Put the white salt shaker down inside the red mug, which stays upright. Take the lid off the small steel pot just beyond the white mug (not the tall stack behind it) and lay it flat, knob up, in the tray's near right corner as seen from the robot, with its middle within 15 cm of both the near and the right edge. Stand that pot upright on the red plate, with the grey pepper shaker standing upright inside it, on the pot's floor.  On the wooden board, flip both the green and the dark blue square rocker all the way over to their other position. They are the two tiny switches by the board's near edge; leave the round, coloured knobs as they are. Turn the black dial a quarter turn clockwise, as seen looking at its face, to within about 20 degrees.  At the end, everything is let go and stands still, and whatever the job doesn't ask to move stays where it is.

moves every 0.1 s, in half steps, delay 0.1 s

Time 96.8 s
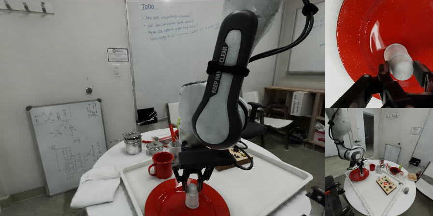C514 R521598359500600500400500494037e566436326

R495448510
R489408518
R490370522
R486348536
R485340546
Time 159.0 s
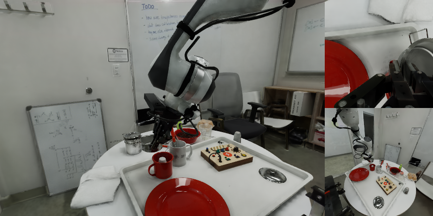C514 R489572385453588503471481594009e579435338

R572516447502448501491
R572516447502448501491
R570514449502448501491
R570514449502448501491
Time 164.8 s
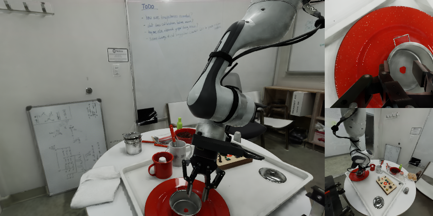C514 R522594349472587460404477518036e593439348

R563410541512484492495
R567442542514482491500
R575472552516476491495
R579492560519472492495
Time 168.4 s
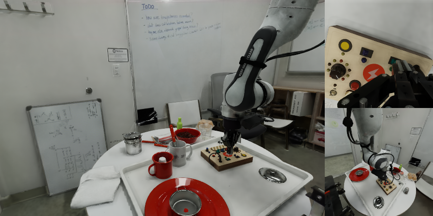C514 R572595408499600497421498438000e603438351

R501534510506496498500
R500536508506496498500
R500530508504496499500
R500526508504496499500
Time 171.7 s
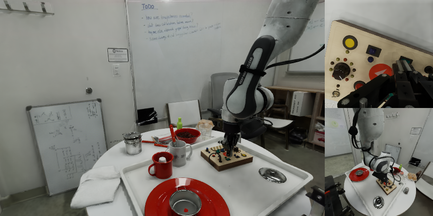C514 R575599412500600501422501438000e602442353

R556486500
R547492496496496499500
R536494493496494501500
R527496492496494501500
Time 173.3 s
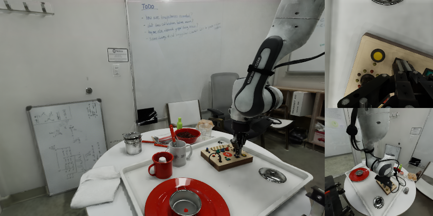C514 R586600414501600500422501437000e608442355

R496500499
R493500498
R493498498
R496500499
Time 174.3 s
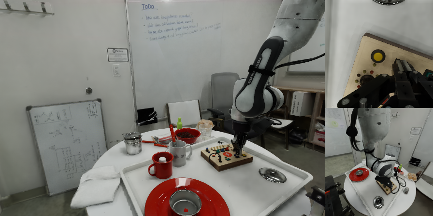C514 R585600414500600500423500437000e609442355

R500516500
R501518502
R501518504
R499524504
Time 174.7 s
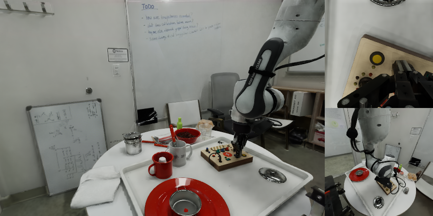C514 R585601414500600500423500437000e609443355

R499530504
R499530502
R500500500
hold
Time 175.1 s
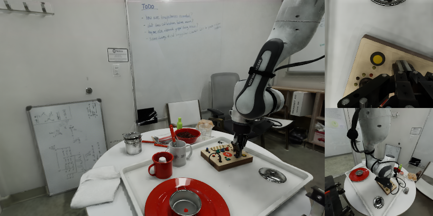C514 R586602414499600500423500437000e609443355

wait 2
R501476502
R501450504
R507444523500500500515
R515442535499500498515
R522456545497500497528
R525470555495500497519
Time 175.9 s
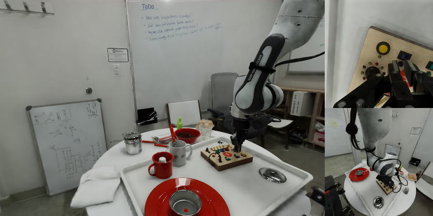C514 R586597418499600502423500437014e611441355

R516482539495500497515
R512494538495500497523
R509504535495502497515
R505510530496502499514
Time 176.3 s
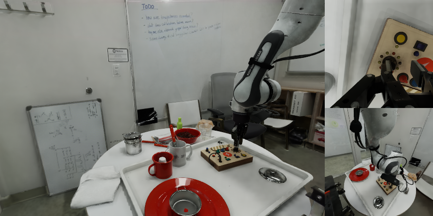C514 R589593425500600502423501436031e613440355

R503520522496500499505
R500526513
R500528506
R497522505
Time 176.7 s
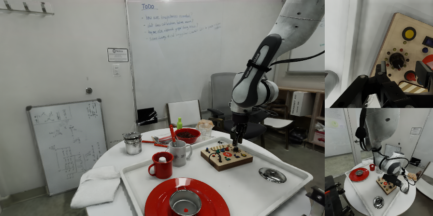C514 R590596428500600502423501437044e613444356

R497518505
R499516504
R499518502
R499520502
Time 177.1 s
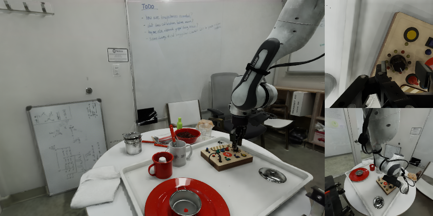C514 R590599428499600501423500436044e613446357

R499516502
R499512504
R499506504
R499502504
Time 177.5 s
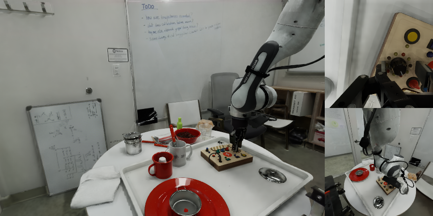C514 R590601428499600500423500437044e613448358

R499500504
hold
hold
hold
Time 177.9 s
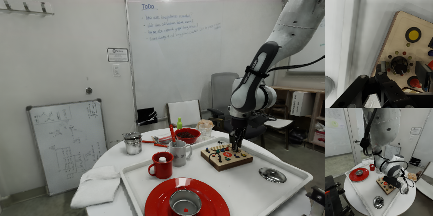C514 R590601429499600501423500437044e613448358

hold
hold
hold
hold
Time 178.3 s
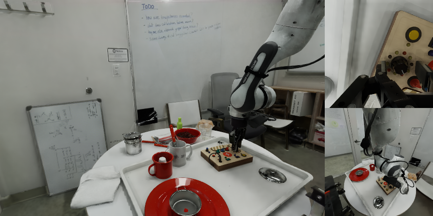C514 R590601429500600500423500437044e613449358

hold
hold
R504500501
hold
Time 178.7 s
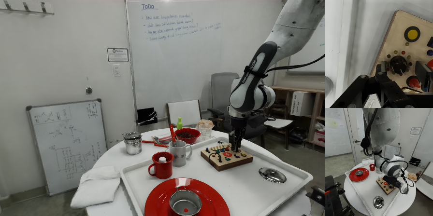C514 R589601429500600500423500436044e613449358

hold
hold
hold
hold
R500500500500502500460
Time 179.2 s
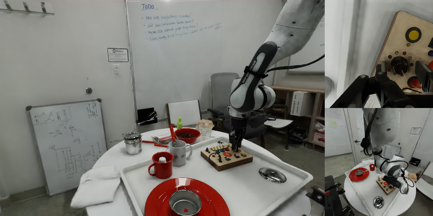C514 R590601429500600500423500436044e612449358

R500500500500502500460
R500500500500500500460
R500500500500500500469
R500500500500500500478
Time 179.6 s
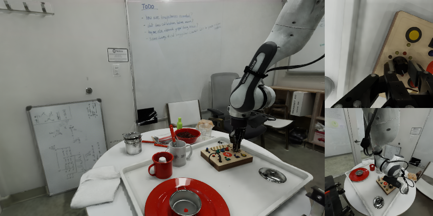C514 R590601429500600500423500437023e612449358

R500500500500500500478
R500500500500500500478
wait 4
R500500500500526500490
R500500500500554500490
R499500498500590500490
R499500498501614498490
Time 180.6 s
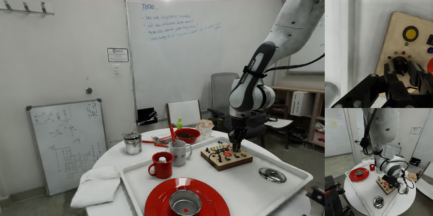C514 R590601429500600499414499449023e611448358

R499500498501628498490
R499500498501634498490
R499500498501636498490
R501500498501638498490
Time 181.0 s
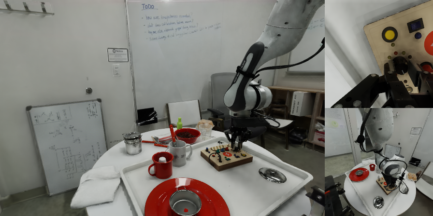C514 R590601429500600499401500511023e604448357

R501500498501624498490
R501502498501610498490
R503502495499572498490
R503502495500542500490
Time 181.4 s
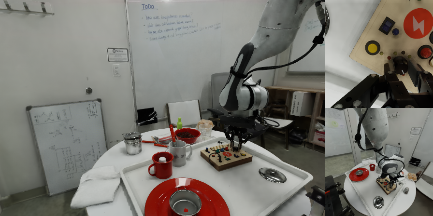C514 R589601429500600500421500562023e597448355

R505502496498522501490
R507500496498514501490
R507500496500508500490
R507500496500506500490
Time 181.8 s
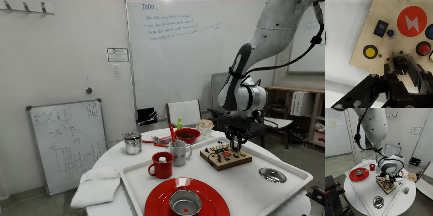C514 R589601429500600500432500573023e596449355

R507500496
R507500496
R507500496
R507500496499502498515
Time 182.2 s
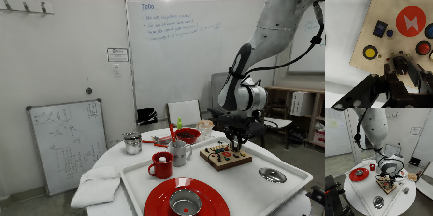C514 R589601429500600500434500575023e596449355

R505500496499502498515
R503500497500500500515
R499500496498500501508
R495500497
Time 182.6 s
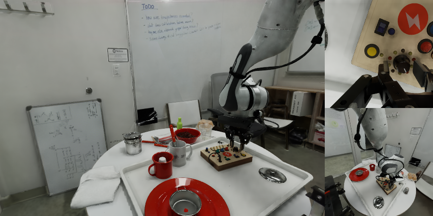C514 R591601429501600500434500576038e596449355

R495500497
R495500497
R494500500
R494500500
R494498500
R496498501
R497472503
R497444503
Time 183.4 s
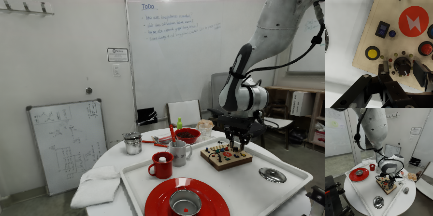C514 R590601428500600499434501575038e596448354

R503410518
R511386530
R531404547499500498513
R546434561501498496513
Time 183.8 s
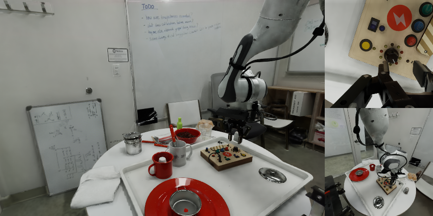C514 R589591432499600500435499576039e597444353

R550468568501498496511
R553496578501496496512
R555508586499496496510
R553516591501494496508
